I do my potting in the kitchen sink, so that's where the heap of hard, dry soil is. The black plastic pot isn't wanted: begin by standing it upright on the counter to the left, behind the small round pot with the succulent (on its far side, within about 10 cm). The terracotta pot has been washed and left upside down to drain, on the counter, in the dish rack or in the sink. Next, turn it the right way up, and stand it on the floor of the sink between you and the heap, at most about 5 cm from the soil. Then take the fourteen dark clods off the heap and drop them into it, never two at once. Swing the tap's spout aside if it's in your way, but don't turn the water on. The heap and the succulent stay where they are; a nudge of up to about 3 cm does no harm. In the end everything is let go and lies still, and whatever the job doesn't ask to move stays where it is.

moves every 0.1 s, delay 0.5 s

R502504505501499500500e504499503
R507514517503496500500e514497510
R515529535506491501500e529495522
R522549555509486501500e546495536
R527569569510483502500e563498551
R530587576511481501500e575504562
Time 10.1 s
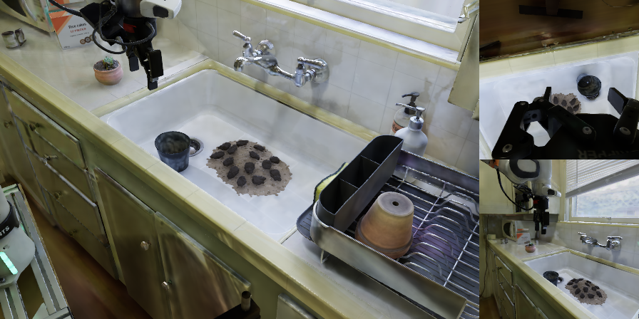C539 R443627479493600506442491581084e353542405

R531601576511481500500e581513571
R530609571510481499500e582523575
R527612561508483497500e579532575
R524609549506485496500e570539570
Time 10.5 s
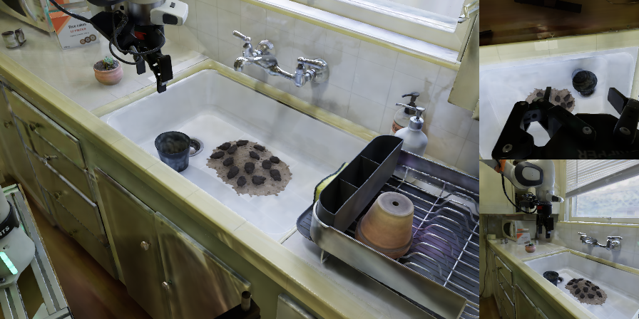C539 R447635488493599512435486575084e359541410

R519598537504488495500e559542562
R515580527503490495500e545538550
R512554520502493496500e530529534
R510527515502496497500e516518520
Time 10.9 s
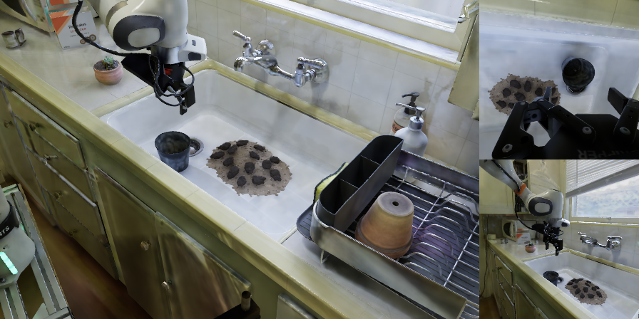C539 R454669509491597521422480559084e382545430

R508507512502498498500
R507497511503499498500
R505494509502499498500
R504495507
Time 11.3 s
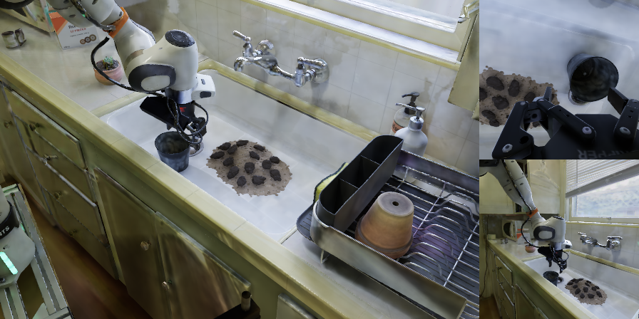C539 R457697515492597522415482550084e397554445

R503496506
R502497505
R502498502
hold
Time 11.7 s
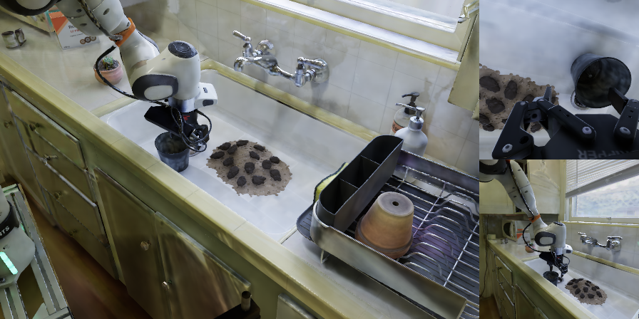C539 R458700517493597522414482549084e400557448

R502500499
hold
hold
hold
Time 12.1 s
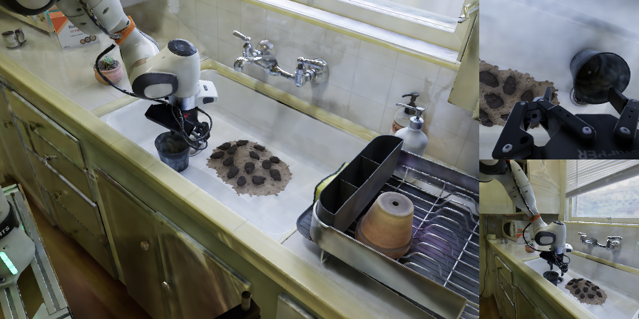C539 R459699519494597523414483548084e400557449

hold
R499509502500500500460
R498518505499500500460
R498525506499500500460
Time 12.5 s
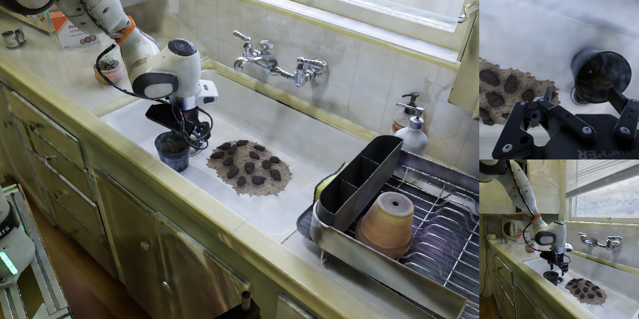C539 R459699518494597523414483548084e399557449

R499529507499500500469
R500527508500500500479
R501523508500500500487
R501518508
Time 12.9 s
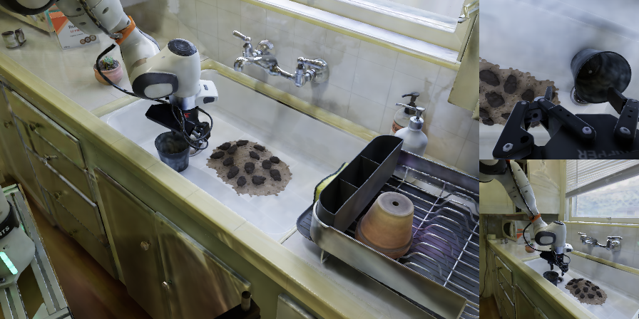C539 R459700519494597523414483548078e400558449

R500515507
R500513507
R499512507
R499510506
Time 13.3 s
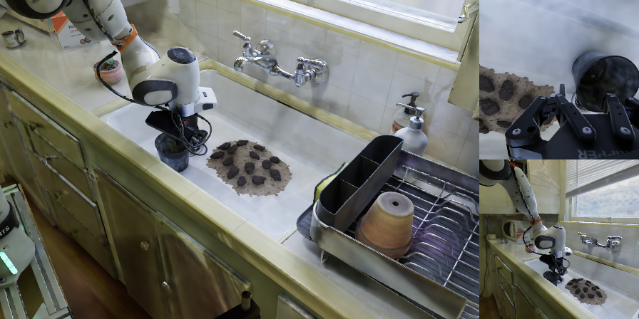C539 R458706519494597522414484548044e402561452

R499509506
R500507505
R500505505
R500504504
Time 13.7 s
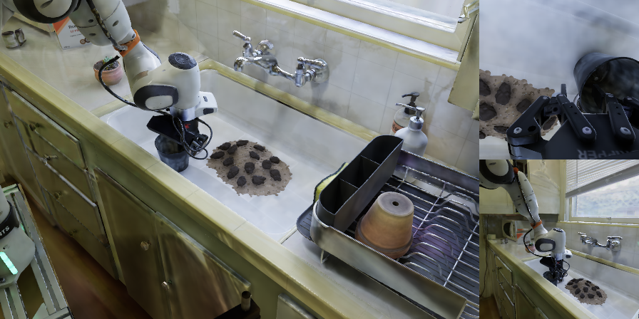C539 R459710520494597522414484548042e404563455

R499503504
R499502504501500500460
R499502504501500500460
R499502503501500500461
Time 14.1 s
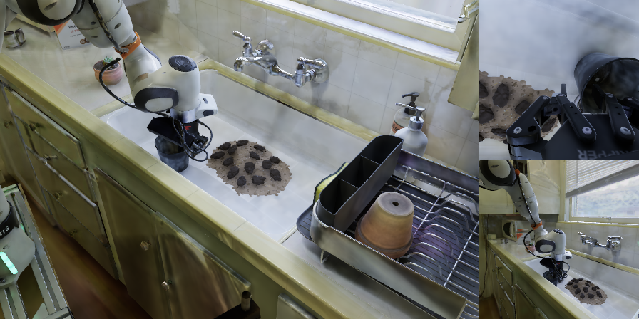C539 R458712521494597522414484548042e404565455

R500502501501500500470
R501501500501500500479
R502500499500500501488
R501500498500500501495
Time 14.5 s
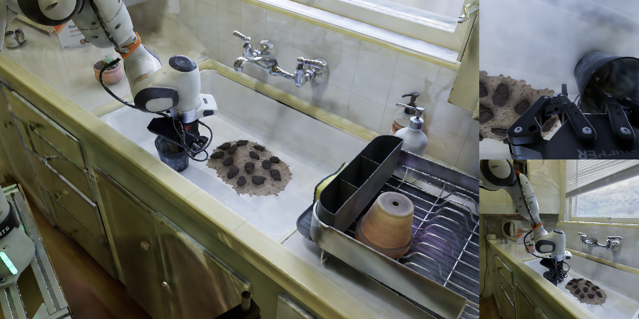C539 R458712521495597522414484548035e405565456

R500500498500500500495
R499500499500500501495
hold
hold
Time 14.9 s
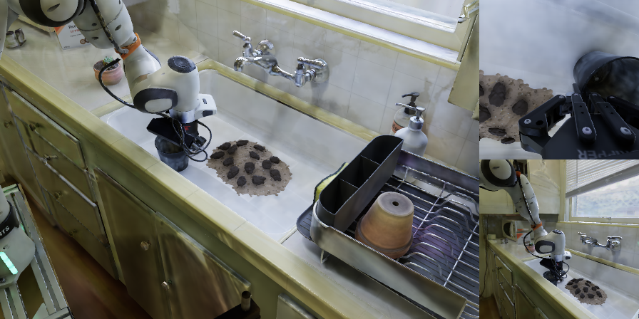C539 R458713522495597523414484548005e405565456

hold
hold
hold
hold
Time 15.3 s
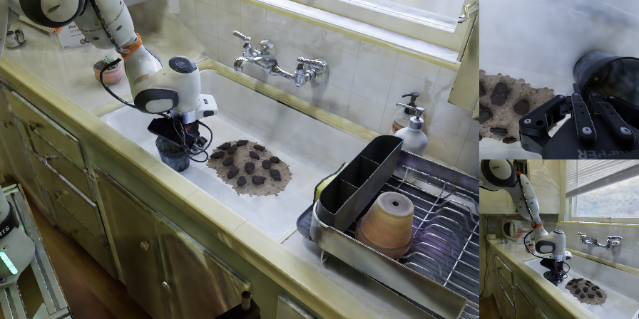C539 R459713522495597523414484548005e405565455

R498494500
R499487500
R498468502
R497449504
R494431510
R489421516
R483419524
R478422529498501498495
R477425531498501498495
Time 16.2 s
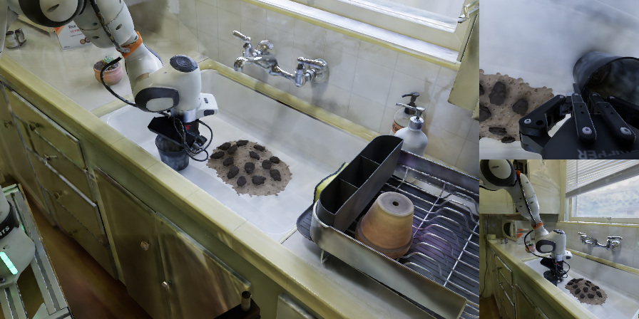C539 R458710523493597523414483547005e404564454

R478428531497502498495
R480430531497502499495
R482431531497503499495
R482439536498503499495
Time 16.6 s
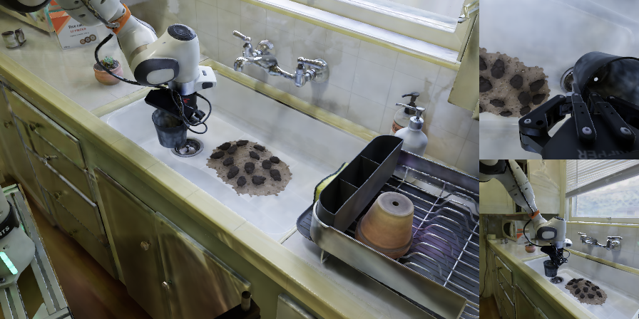C539 R456690529493597525413481546005e396556449

R480447540498503498495
R480464542498502498495
R479478543497502498495
R481488543497502498495
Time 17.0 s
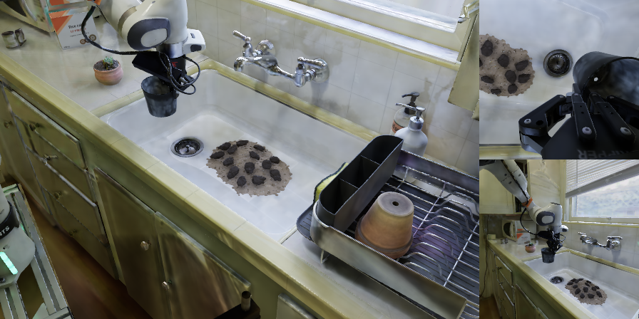C539 R449669541492597524413482545005e388551445

R489496532497503498495
R490499534498503498495
R489499536498503498495
R485497542498502498495
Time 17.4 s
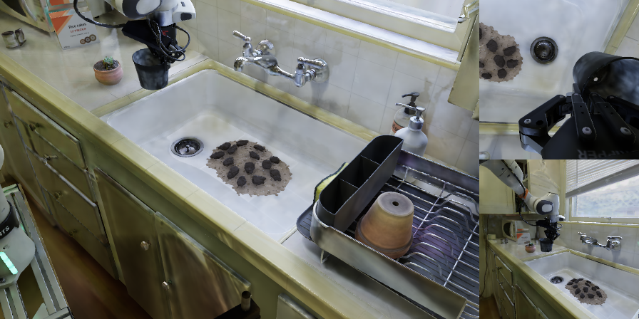C539 R443654553492597525413481546005e385550445

R488496536498502498495
R487496538498502498495
R487496540497502498495
R485495544497503498495
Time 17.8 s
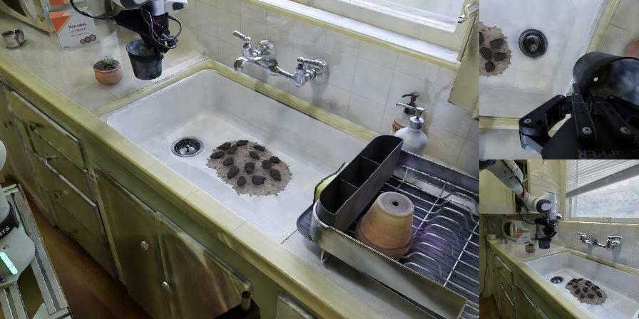C539 R437652563492597525413482546005e385552450

R488496537498503498495
R488497539498503498495
R487497540498502497495
R485496545498502497495
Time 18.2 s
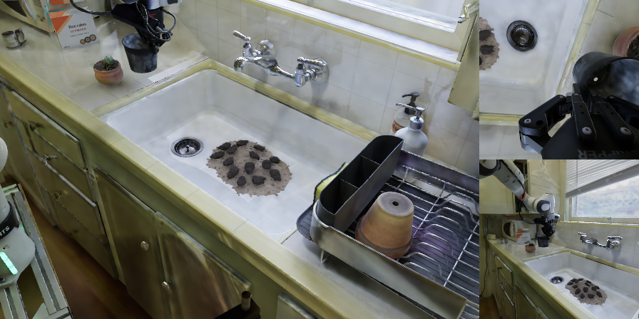C539 R432651574492597524413481546005e386555455

R489497537498502497495
R488503538499503497495
R489508539499503497495
R493507530498503497495
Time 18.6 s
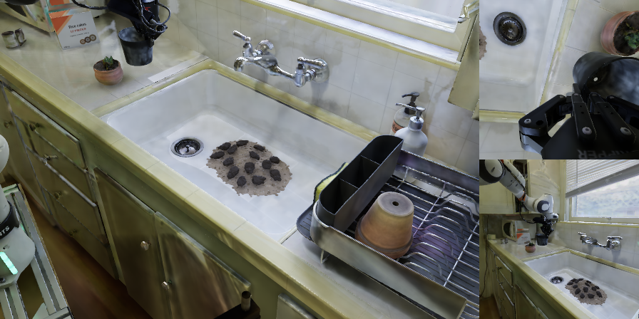C539 R426650585491597524413481546005e386560462

R495516523498503497495
R499521515498503497495
R501519510499503497495
R502518508499502497495
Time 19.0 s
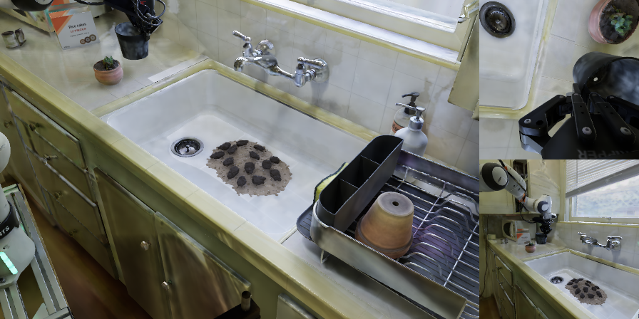C539 R422650594491597524413481545005e386565468

R502515508500502496495
R502513508501502496495
R502510508501502496495
R502509507501502496495
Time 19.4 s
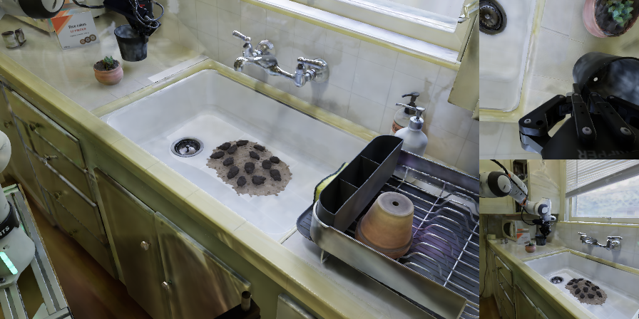C539 R419656600491597523413481546005e387571473

R502508507501502496495
R501506507501502496495
R501506506501502496495
R501506506501502496495
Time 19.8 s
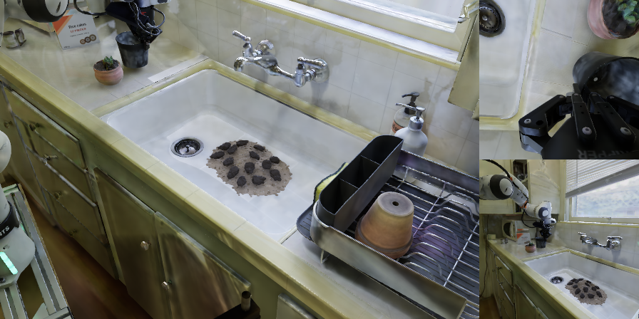C539 R419661600490597521413481546005e387573475

R501504506501502496495
R501503505501502496495
R501501505501502496495
R500500505501502496495
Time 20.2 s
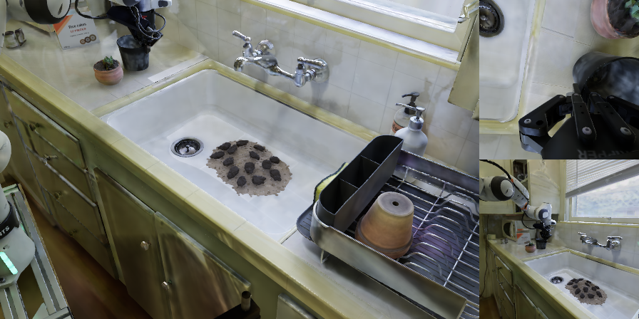C539 R420664600490597521414481547005e388574476

R500499505501502496495
R500499505501502496495
R500499503501502496495
R500500502501501497495
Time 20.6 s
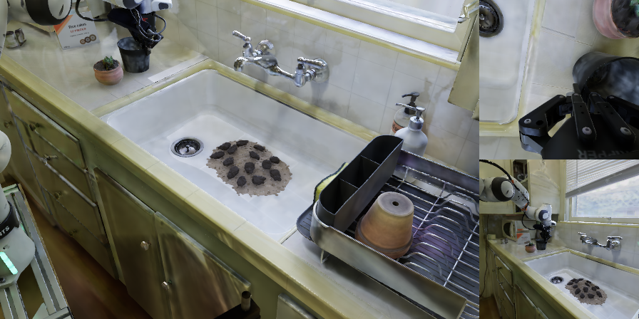C539 R420666600490597521414481547005e388575476

hold
R502501497
R502500496
R501499497
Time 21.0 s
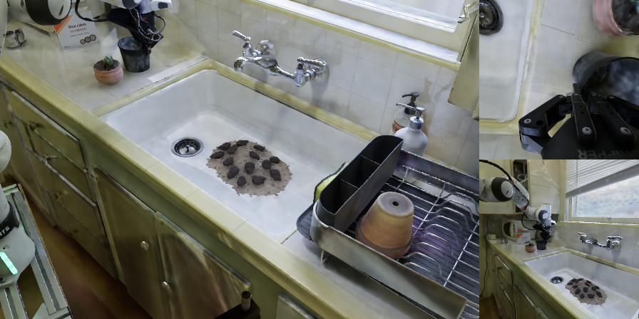C539 R420666602492597522414482547005e388575476

R500499497
R499499497
R499499497
R499499497
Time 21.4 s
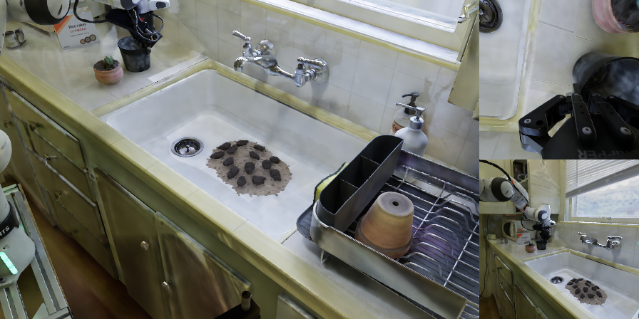C539 R420666602494597523414484548005e387575477

R499499498
R499499498
R499499499499500500533
R499498500500500500533
R500498500500500500532
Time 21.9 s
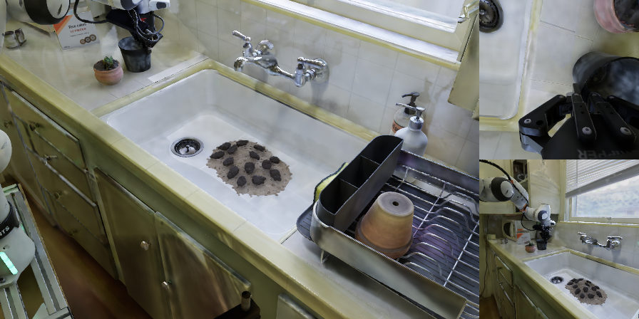C539 R420666602495597523414484548005e387575477

R500498500500500501523
R501490498500500501514
R501482496499500501506
R501466493
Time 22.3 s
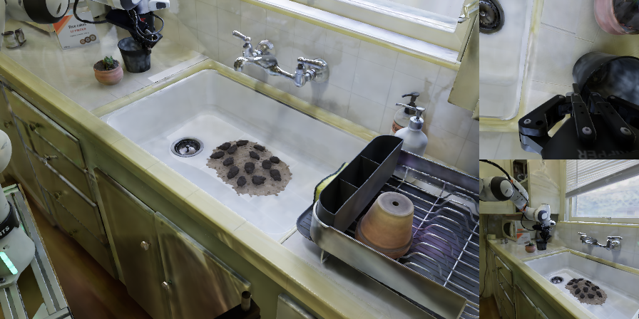C539 R420666602495597523414484548011e387574476

R501454491
R500456493499500501540
R500463496499500501540
R500479498499500501540
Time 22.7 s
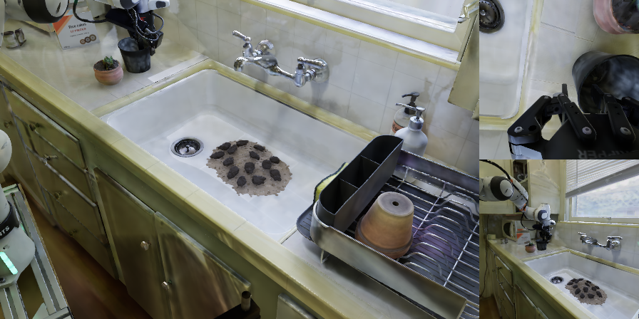C539 R420665602495597523414484548038e386573476

R500493500499500501535
R501500502499500501527
R501503502499500501518
R501503502499500501509
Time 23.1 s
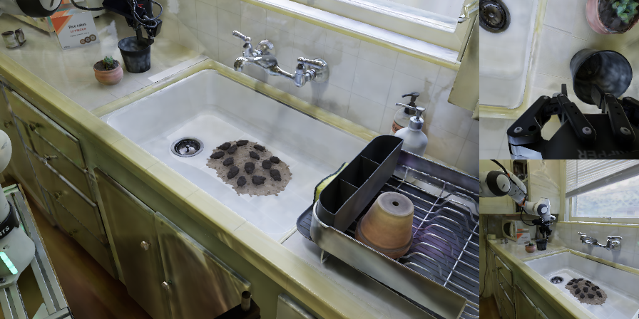C539 R420653600495597523413484548045e385569473

R501503502
R501503503
R501502504
R502501504
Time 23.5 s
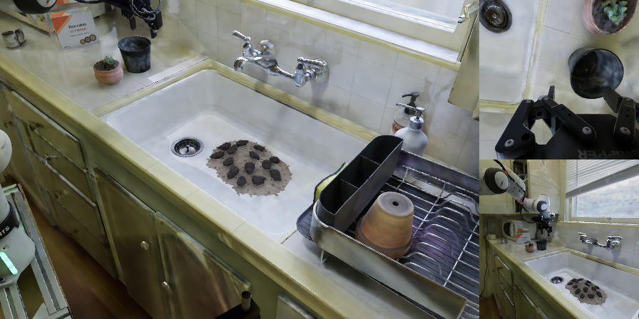C539 R420649599495597524413484547083e385568471

R502500504
R501499503
R501499502
hold
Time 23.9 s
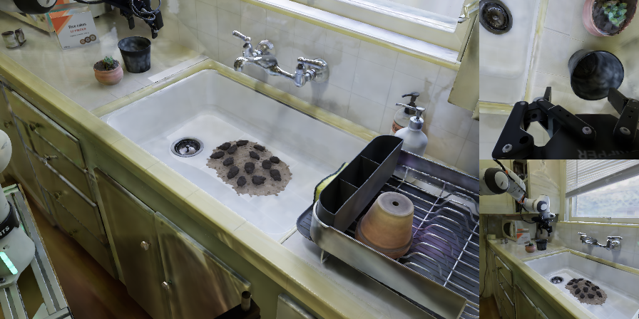C539 R420650598495597523413484548084e385568471

hold
hold
hold
hold
